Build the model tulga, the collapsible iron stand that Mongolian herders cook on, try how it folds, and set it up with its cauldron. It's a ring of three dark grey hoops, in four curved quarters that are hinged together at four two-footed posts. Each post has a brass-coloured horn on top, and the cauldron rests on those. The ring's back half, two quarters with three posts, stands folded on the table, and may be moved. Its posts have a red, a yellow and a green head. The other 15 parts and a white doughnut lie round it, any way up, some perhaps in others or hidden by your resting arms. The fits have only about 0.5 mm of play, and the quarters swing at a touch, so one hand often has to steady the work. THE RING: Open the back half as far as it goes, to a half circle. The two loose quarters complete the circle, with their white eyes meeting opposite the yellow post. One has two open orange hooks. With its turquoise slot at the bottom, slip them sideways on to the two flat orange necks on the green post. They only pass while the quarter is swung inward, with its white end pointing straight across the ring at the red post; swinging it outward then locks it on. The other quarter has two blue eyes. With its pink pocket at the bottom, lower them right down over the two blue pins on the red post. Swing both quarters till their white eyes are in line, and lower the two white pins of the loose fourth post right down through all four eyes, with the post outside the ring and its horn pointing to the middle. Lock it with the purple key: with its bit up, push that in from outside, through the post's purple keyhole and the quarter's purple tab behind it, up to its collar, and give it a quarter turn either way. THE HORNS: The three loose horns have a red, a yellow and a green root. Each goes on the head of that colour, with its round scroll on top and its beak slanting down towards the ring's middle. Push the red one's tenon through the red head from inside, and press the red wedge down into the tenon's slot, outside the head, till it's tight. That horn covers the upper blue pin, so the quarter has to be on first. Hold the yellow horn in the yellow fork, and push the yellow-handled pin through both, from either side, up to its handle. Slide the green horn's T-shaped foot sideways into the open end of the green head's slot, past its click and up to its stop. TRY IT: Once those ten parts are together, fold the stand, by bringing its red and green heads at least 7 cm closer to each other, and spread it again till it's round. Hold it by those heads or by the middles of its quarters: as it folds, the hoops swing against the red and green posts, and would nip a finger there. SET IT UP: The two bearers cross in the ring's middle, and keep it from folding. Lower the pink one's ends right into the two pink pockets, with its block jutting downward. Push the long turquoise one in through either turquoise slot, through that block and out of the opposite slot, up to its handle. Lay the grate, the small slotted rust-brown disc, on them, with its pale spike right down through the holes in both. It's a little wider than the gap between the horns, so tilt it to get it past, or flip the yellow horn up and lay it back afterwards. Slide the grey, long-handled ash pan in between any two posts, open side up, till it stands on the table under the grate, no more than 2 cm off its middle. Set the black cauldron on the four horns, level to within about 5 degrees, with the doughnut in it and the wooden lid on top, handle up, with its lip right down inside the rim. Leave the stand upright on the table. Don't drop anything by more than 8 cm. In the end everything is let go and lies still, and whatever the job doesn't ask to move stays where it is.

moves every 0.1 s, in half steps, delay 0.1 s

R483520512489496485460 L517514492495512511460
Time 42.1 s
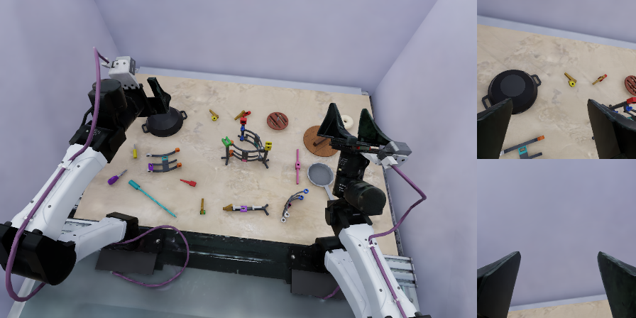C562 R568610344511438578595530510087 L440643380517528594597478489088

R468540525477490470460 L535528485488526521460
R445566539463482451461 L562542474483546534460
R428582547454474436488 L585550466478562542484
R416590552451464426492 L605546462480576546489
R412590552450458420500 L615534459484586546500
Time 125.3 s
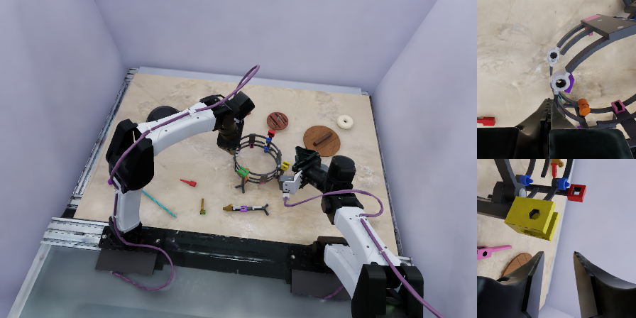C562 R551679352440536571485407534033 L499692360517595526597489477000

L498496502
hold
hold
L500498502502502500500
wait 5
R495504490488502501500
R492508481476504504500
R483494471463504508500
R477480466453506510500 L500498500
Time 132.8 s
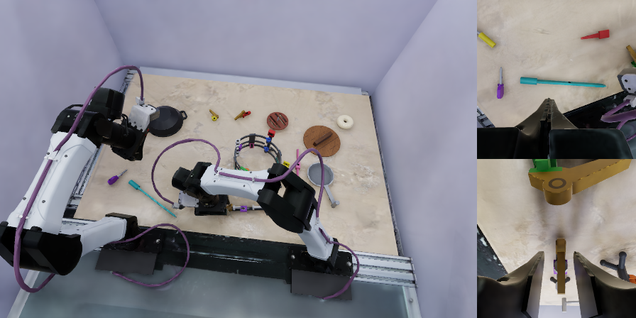C562 R494711313510600500501500600033 L430667341522591536586499449000

hold
hold
hold
R498498500502498500466
R498498500502498500466
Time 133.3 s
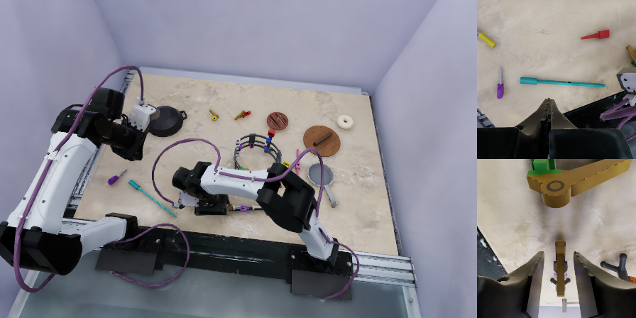C562 R493711313509600500501500600028 L430667341522591536586499449000

R498498500502498500478
R500498500502498500493
R500498502502498500493
R500498502502500500493
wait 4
R508474497498500498493 L500500498500500500540
R515450493495500494493 L500500500500500500540
R519410490496504498493 L500500500500500500540
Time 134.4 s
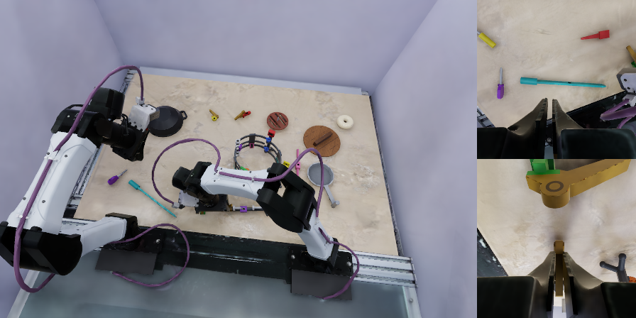C562 R494710313510599499501501600008 L431667341522591536586499450038

R521374490496508504493 L500500500500500500519
R526334494499514516493 L500500500500500500515
R532304495500518526493 L500500498500500500508
R536290501499524534493
R540292502500528538493
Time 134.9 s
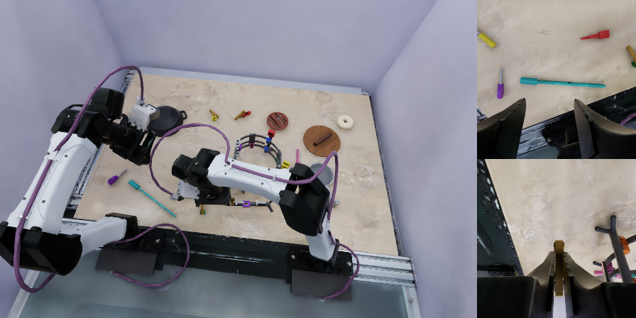C562 R496686314500600501505499600008 L431667341522591536586499450057

R537302505498530542493 L500500500
R533312505498530546493 L498500502502496500500
R525314512501528556493 L513500505506494503500
R522312516506528568493 L527500508511490505500
R520310522507528576493 L559502505519492508500
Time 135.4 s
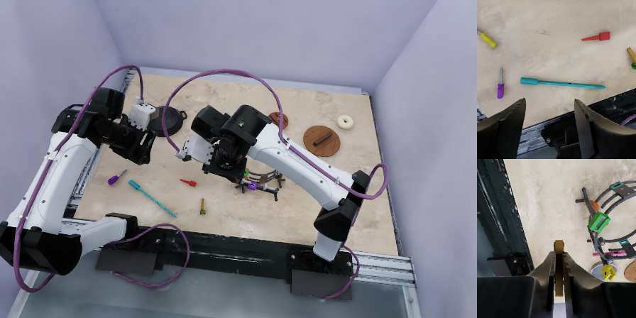C562 R500652321471595508522499597008 L432667342520590538587501450057

R517306529509528579493 L579508503523490508500
R503312552512526583493 L600514499529490505500
R490322569516524585493 L613520502532488501500
R483362574520518581493 L633518502539488492500
R473390579527514578493 L649516504545488484500
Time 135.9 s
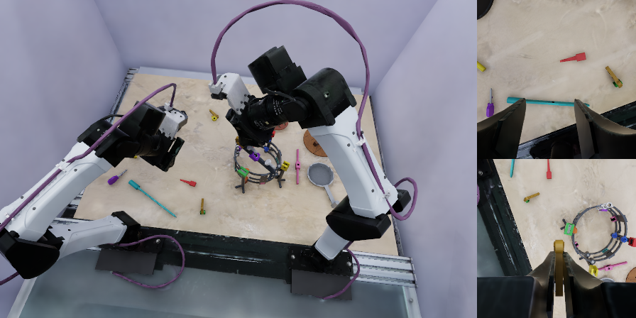C562 R504622334437573526542503591008 L455667339523583551583511445057

R468420569531508569493 L663516503546490474500
R468424563534504567493 L671514504545492466500
R466426563540502567493 L669512500540492456500
R468432563542500562493 L669508498536496450500
R470444563542500558493 L644508497528496451500
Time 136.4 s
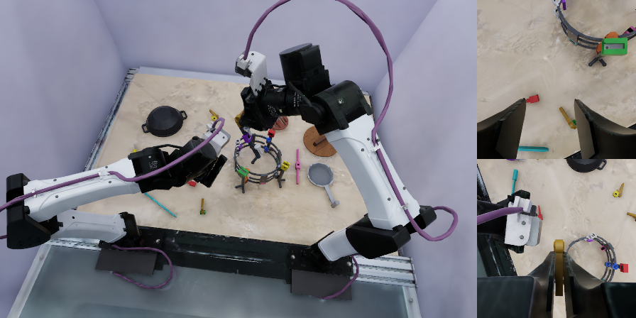C562 R504623345423551538548508587008 L488671334539565565581510442057

R470446561543498556493 L624510496522498456500
R469452559545498552493 L586512498517498466500
R471456555545498550493 L562514498512498475500
R473458553547498548493 L528514501507496487500
R475460551546496546493 L508516503506496495500
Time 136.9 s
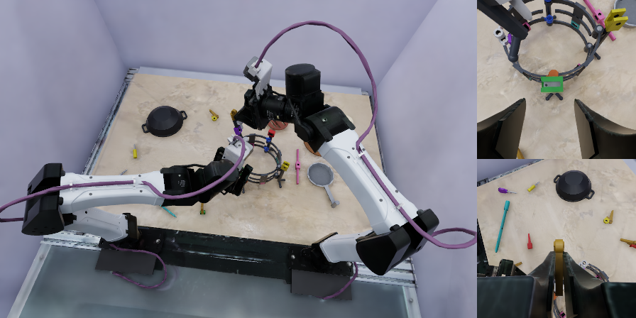C562 R500632356416532545550508586008 L506672332552551568580499440057

R477464550548496544493 L494518503
R478466548548496542493 L490520503502496504500
R476478548548496540493 L488522501503496506500
R475494551546496536493 L488520501503496506500
R475514553541496532493 L490520501503496506500
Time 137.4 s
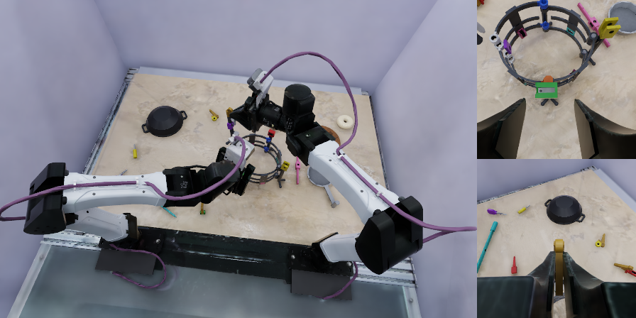C562 R497642364413512549549503587008 L507672333553549569580498440057

R477524550539496530493 L490520501503498506500
R482540540537498527493 L490520501
R485554530532498523493 L492516501
R497560510526496518493 L496506500
R504558500519494514493
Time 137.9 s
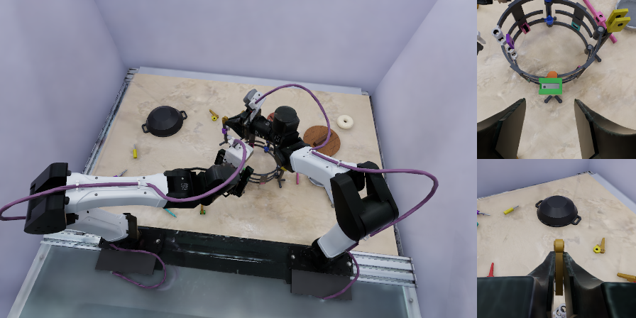C562 R494665371413505549549501587008 L505675333551550570581500441057

R527524489517496512493
R545492486517498512493
R537462488517498512493
R520448494519498512493
R506440497519496512493
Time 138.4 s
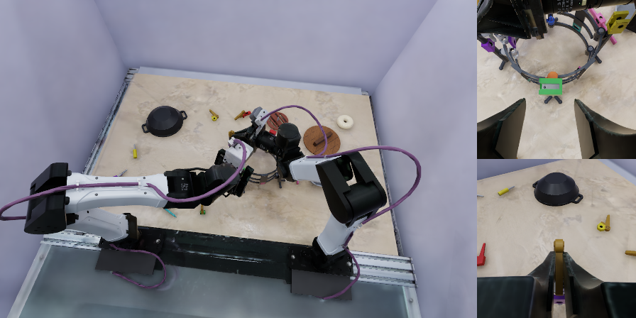C562 R500677369413506549549504587008 L506675333551550570581500441057

R504440498519498510493
R504440498519498510493
R502442498519498510493
R502444498517498510493
R500458500515498509493
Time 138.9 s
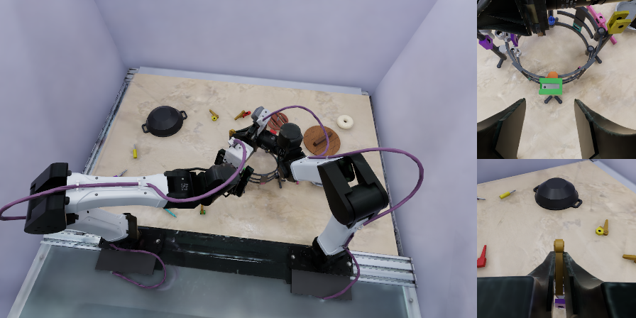C562 R500672369413501549549500587008 L506675333551550570581500441057

R500478498509498505493
R498494500
R500504500
R500508502
R500508502
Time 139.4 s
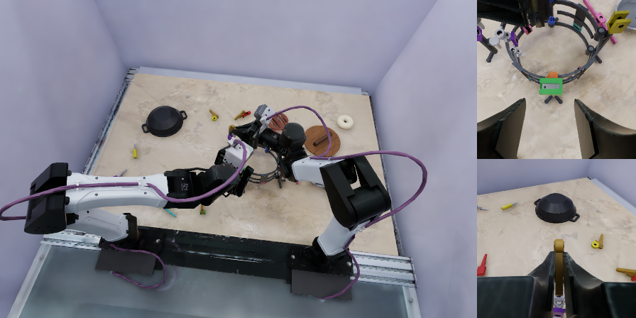C562 R500668368412496548548498588008 L506675333551550570581500441057

R500508502
R500508502
R500508502
R500508502
R500508502
R500508502
R500508502 L507512509
R500508502 L514522519500502500500
R500508502 L518530524
R500508502 L518528522
R500508500 L516522523
R500506500 L516512519
R500506500 L516512521
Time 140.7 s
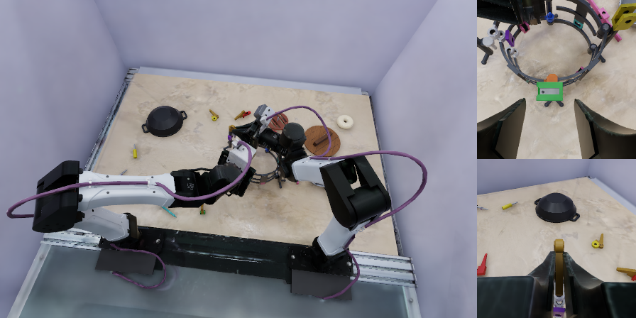C562 R500668368412496548548498588008 L508679335551550570580501440057

R500506500 L514516519
L512518519
L512518519
L512514519
L509508515
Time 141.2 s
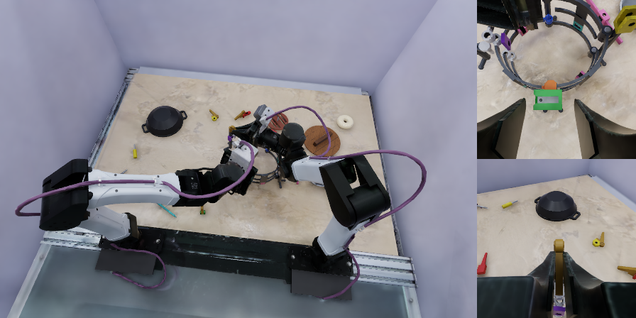C562 R500669368412497548548498588008 L509682337551550569580501440057

L507504511
L505502510
L503502510
L503502510
L503504508
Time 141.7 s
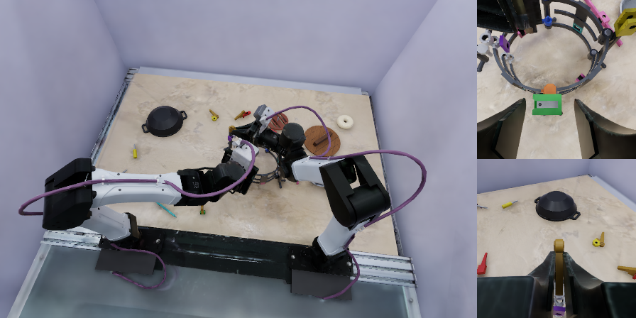C562 R500669368412497548548498588008 L510682338552550570580501440057

L502504504
hold
hold
hold
hold
L500498500500502500460
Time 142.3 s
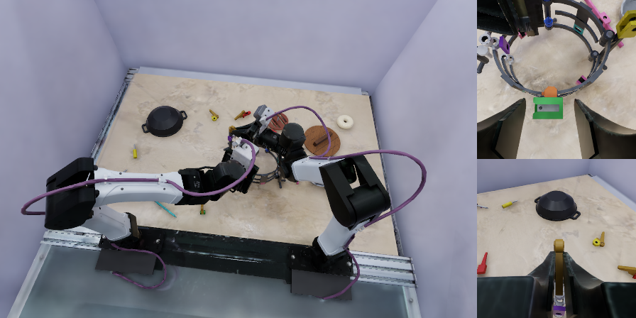C562 R500669368412497548548499588008 L510683338552550570580500440057

L500498500500502500460
L500498500500502500460
L500500500500500500471
L500498500500500498470
L500498500500500498470
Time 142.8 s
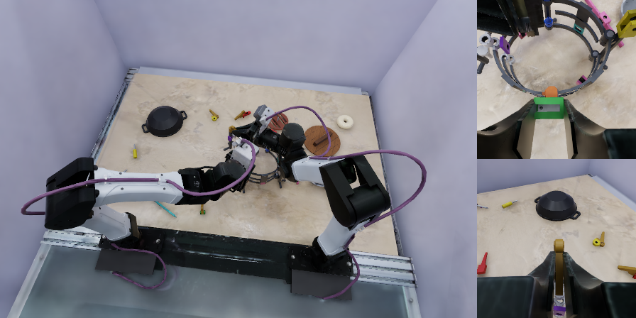C562 R500669368412497548548499588008 L510683338552550569580500440031

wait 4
L501498494500498500490
L503498490498494500490
L503498488498490500490
L501500488498486500490
L501500488498488500490
L503498490498490500490
L503500494498492500490
L503498494498494500490
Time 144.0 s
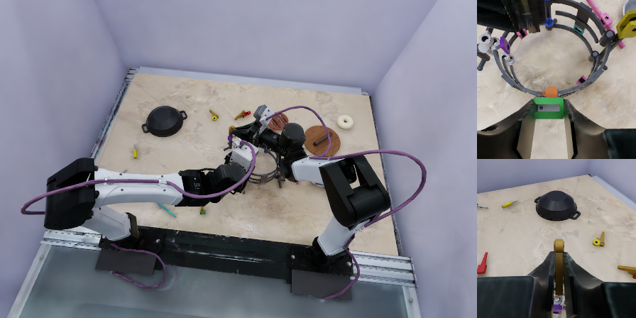C562 R500669368412497548548499588008 L510683338550549571582500442031

L503500494498494500490
L503498494498494500490
L503498494
L504498496
hold
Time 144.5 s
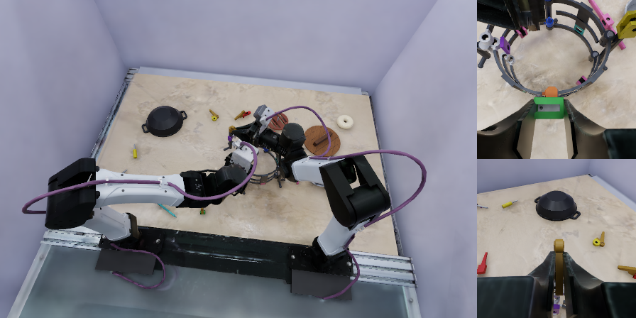C562 R500669368412497548548499588008 L510683337548549573583500445031

hold
hold
hold
hold
L502498498500498500490
